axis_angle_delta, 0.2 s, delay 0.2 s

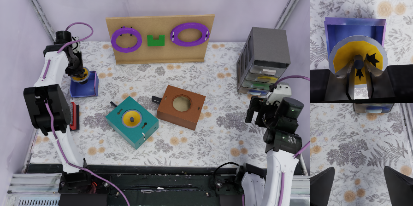R 228 -360 201, 82 -11 -56, -13 -99 -1, 79. L 459 371 133, 46 6 -88, 14 -99 1, 16. Camera -173 12 972, 50 2 -87, 1 -100 -2

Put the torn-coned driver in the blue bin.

right position: 0.0 0.0 0.0; rotation: 0.56 -0.63 0.54 0.1; gripper: 8.0
left position: 0.4 0.5 -2.9; rotation: -0.24 -0.94 -0.22 1.5; gripper: 0.0
